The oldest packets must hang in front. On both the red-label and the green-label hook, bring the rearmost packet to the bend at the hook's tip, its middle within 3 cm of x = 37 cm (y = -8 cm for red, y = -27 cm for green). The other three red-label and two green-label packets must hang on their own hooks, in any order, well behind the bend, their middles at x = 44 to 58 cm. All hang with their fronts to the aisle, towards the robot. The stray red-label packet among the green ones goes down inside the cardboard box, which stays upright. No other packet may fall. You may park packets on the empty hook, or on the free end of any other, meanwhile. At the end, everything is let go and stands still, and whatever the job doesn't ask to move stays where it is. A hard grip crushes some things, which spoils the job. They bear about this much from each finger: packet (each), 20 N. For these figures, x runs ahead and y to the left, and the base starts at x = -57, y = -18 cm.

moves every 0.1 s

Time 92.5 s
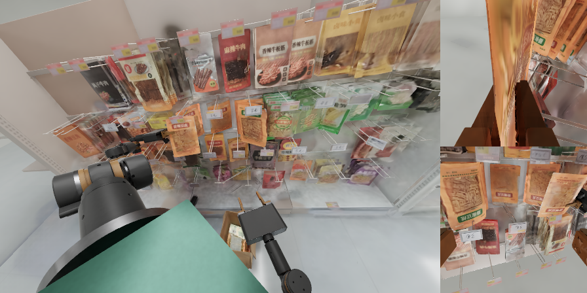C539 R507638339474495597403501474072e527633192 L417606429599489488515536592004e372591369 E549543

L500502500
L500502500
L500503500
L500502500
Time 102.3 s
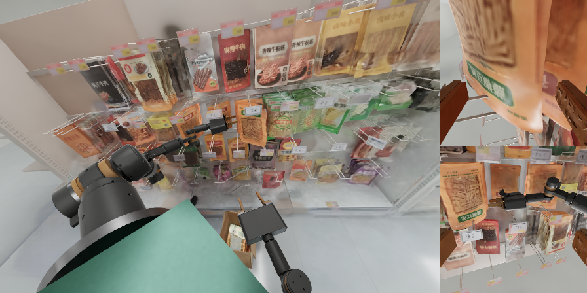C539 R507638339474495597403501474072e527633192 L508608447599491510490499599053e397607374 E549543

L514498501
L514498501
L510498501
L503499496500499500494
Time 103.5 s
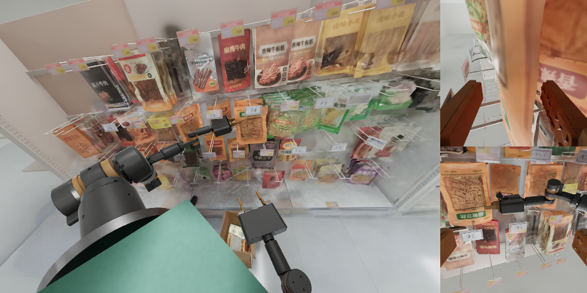C539 R507638339474495597403501474072e527633192 L511607441598491516484498599034e393612368 E549543

L500500493
L500500493500498500493
L501500494500498500494
L501501494
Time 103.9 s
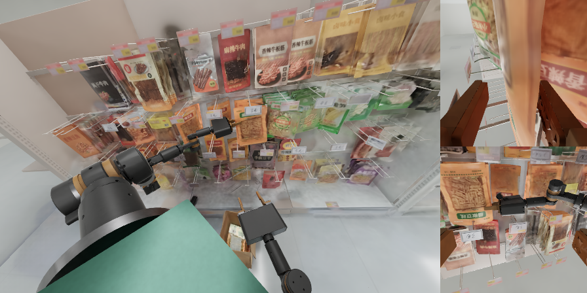C539 R507638339474495597403501474072e527633192 L512607438598491518482498598028e391614366 E549543

L500500495
L500500498
L501500498500499500493
L501500497500498500493
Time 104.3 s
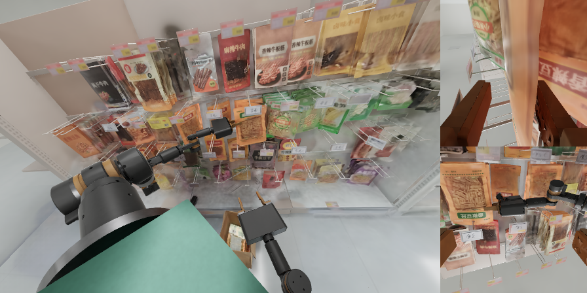C539 R507638339474495597403501474072e527633192 L512607437598491519481498598023e391615365 E549543

L501500496
L501500497
L501500498
L500500498
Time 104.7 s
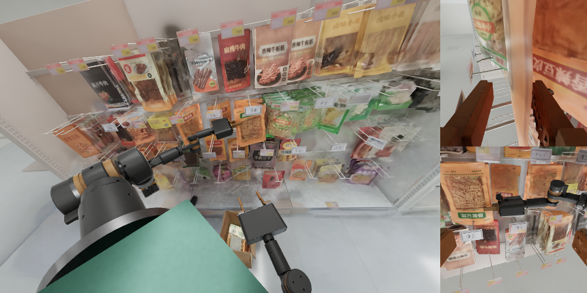C539 R507638339474495597403501474072e527633192 L512607435598491519481498598022e390616363 E549543

L500500498499499500500
L501500498499499500492
L501500497500499500492
L501500498
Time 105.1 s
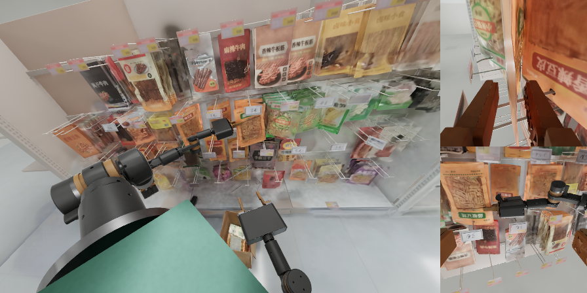C539 R507638339474495597403501474072e527633192 L513607435597491521479499598015e390616362 E549543

L501500498
L501500498
L501500498
L501500498
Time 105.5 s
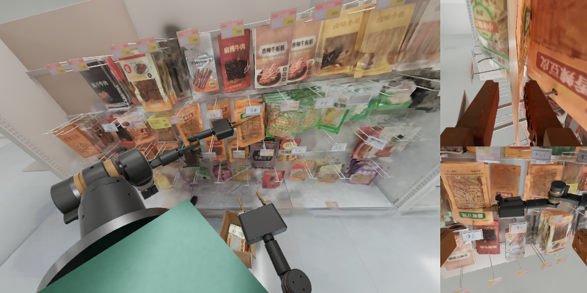C539 R507638339474495597403501474072e527633192 L513607434597491521479499598015e390617362 E549543

L501500498500499500500
hold
L500500499500500500490
L500500500500500500490
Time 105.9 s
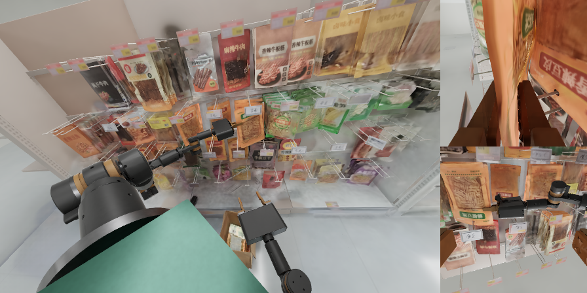C539 R507638339474495597403501474072e527633192 L513607433597491522478499598006e390617361 E549543

hold
hold
hold
hold
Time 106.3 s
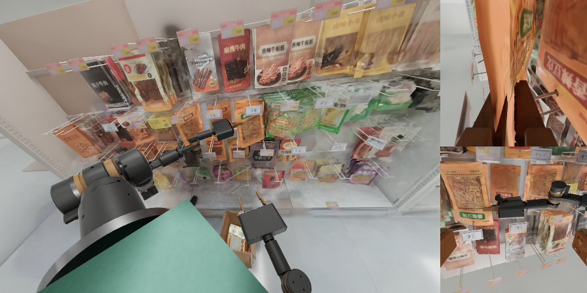C539 R507638339474495597403501474072e527633192 L513607433597491522478499598004e389617361 E549543

hold
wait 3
L499497495496500500500
L498495489491500500500
L497495488490500501500
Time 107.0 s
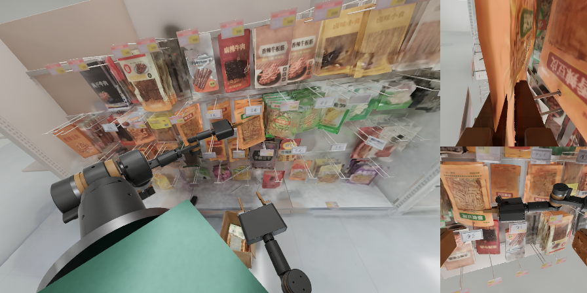C539 R507638339474495597403501474072e527633192 L513606430597493523478508597004e386616361 E549543

L498496488490500501500
L499497487490500501500
L499497487490500501500
L499496487489500501500
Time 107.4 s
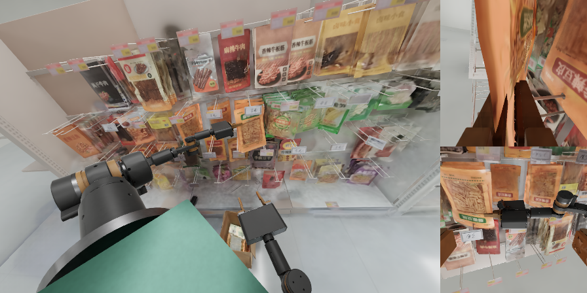C539 R507638339474495597403501474072e527633192 L512604425597498524477523595004e381611361 E549543

L499496486489500501500
L499497488491501501500
L498496488494502500500
L498493487496504499500
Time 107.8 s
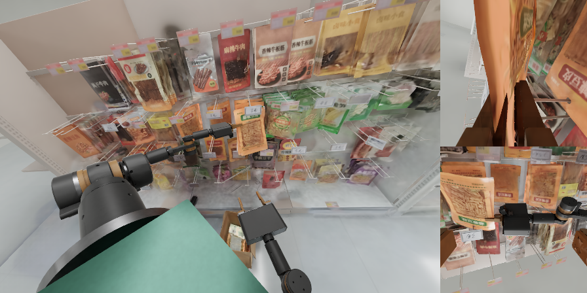C539 R507638339474495597403501474072e527633192 L512602420598501522479534592004e377606362 E549543

L498495490497507498500
L498497494499509496500
L498499496500512495500
L497502497500514495500
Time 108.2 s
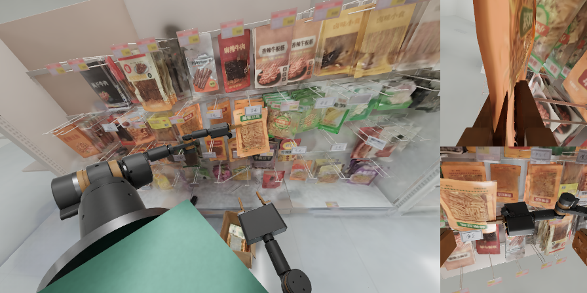C539 R507638339474495597403501474072e527633192 L511602416600495505497537593004e378605365 E549543

L498504500500509496500
L500507502500505498500
L500508501500505498500
L500508501500504498500
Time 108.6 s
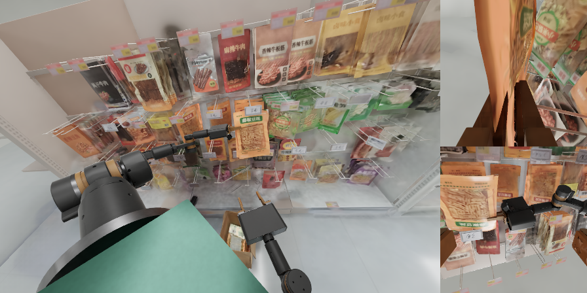C539 R507638339474495597403501474072e527633192 L510605417600492495507536593003e381605367 E549543

L500508500
L501508499
L501507499499501500500
L500506499
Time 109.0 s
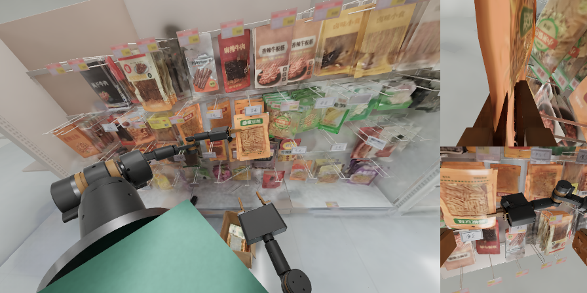C539 R507638339474495597403501474072e527633192 L510608416599491494509537593003e383606368 E549543

L500506499
L500505499
L500505499500501499500
L500505499
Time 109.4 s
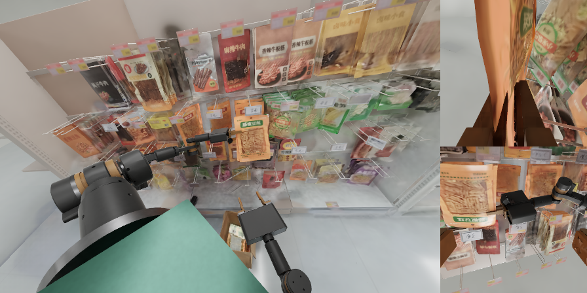C539 R507638339474495597403501474072e527633192 L510610416599491493510537593003e384607367 E549543

L500504500
L500503499
L500503500
L500503500
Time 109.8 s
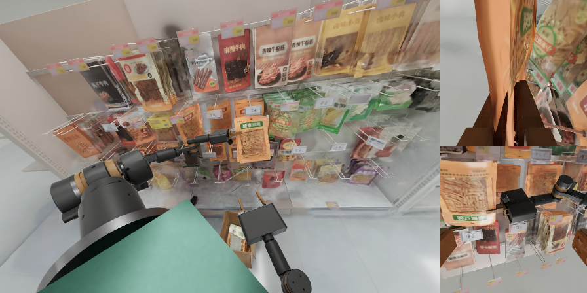C539 R507638339474495597403501474072e527633192 L510612416599490493510537593003e384608367 E549543

L500503500
L500502499
L500502499
L500502500
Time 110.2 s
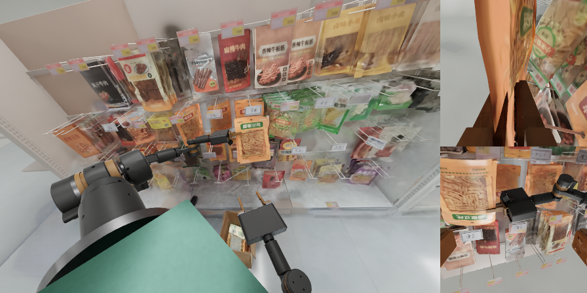C539 R507638339474495597403501474072e527633192 L510613415599490493510536593003e385609367 E549543

L500502500500501500500
L500502500
L500502500
L500502500
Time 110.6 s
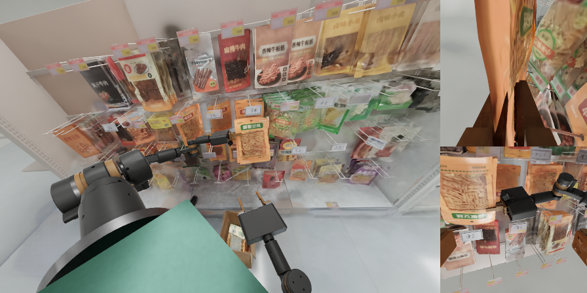C539 R507638339474495597403501474072e527633192 L510614415599490492511537592003e385609367 E549543

L500502500
L500502499
L500502499
hold
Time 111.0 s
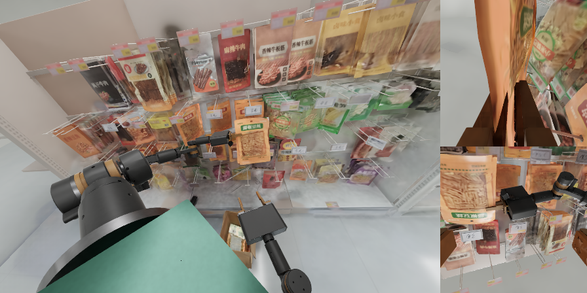C539 R507638339474495597403501474072e527633192 L510615415599490492511536592003e385609366 E549543

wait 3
L496502502e500500500
L483507506e495500497
L465513510499500500500e489500492
L448518513498499500500e482499488
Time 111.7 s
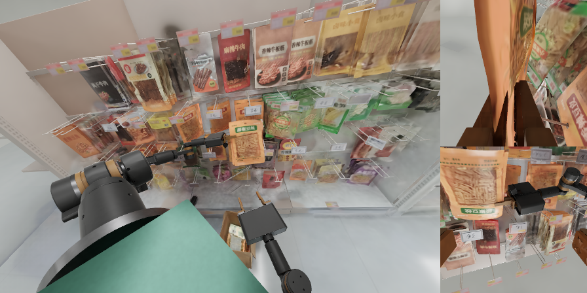C539 R507638339474495597403501474072e527633192 L500619418599489492512537592003e382609364 E549543

L434520515498498501500e477497485
L421518512e474494482
L413515509499498501500e473492481
L408510503499498502500e472490480
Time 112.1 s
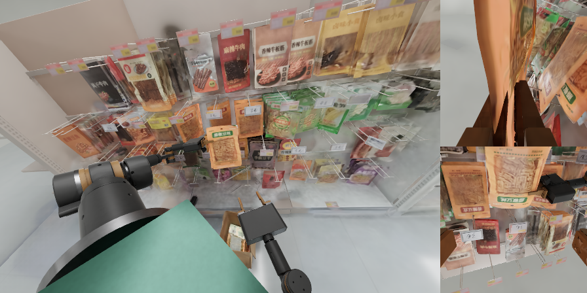C539 R507638339474495597403501474072e527633192 L470624422599489493511539592003e373607358 E549543

L409502497e472488480
L410496492e474487481
L418493489500498501500e477486483
L428488487501498501500e480487484
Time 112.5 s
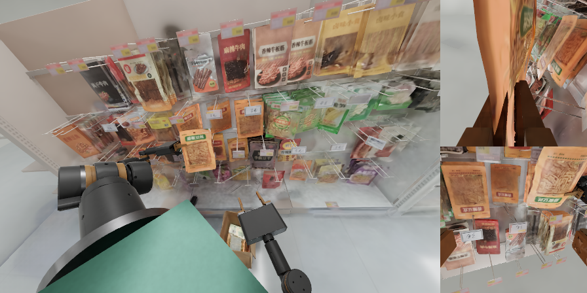C539 R506638339474495597403501474072e527633192 L428622418599490495509538592003e362602350 E549543

L442488485501500501500e484488488
L458488489e489491493
L475493494e494494495
L491499498e497498498
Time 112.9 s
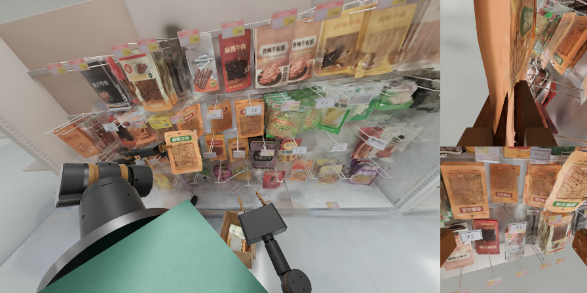C539 R509642338474495596403501474072e530636191 L415621412599491495508538592003e360602345 E549543

hold
hold
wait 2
L501497505501500500500
L502494511
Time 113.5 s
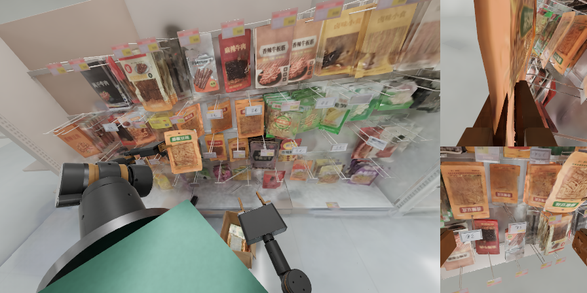C539 R509642338474495596403501474072e530636191 L415621414599491495508537593003e360601347 E549543

L502493513
L502493512
L501494512
L501494512
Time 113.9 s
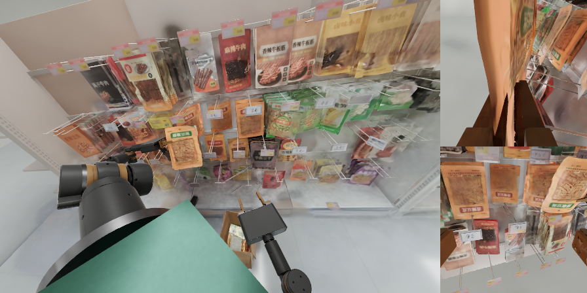C539 R509642338474495596403501474072e530636191 L415618418599491495508537593003e363600351 E549543

L502493513501500501500
L502494511
L501491506
L501487502
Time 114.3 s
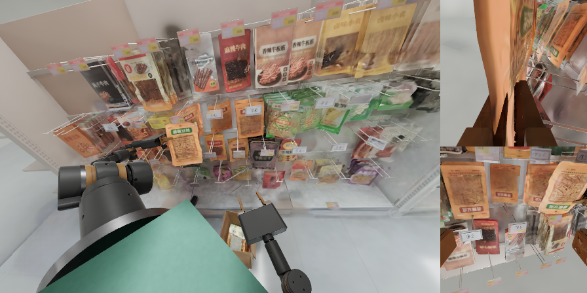C539 R509642338474495596403501474072e530636191 L416614422599491494508536593003e365598356 E549543

L500489501
L500493501
L500493501
L500493501
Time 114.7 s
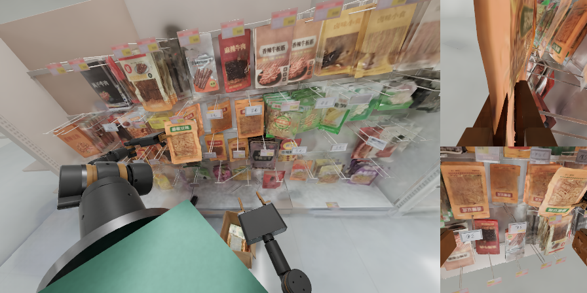C539 R509642338474495596403501474072e530636191 L416611423599491494509536593003e363596355 E549543

L500492504
L500489506
L501490508
L501493510
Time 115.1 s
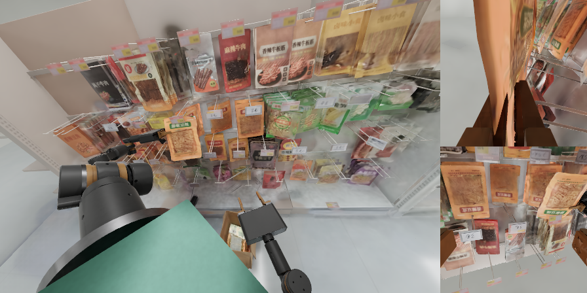C539 R509642338474495596403501474072e530636191 L416607426599492494508536593003e364594357 E549543

L501497508
L500500506
L500501503
L501502502
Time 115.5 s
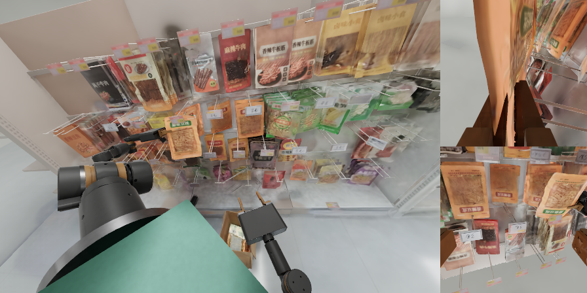C539 R509642338474495596403501474072e530636191 L416607428599492494508536593003e366594360 E549543

L500503501
L500503500
L500503500
L500502500
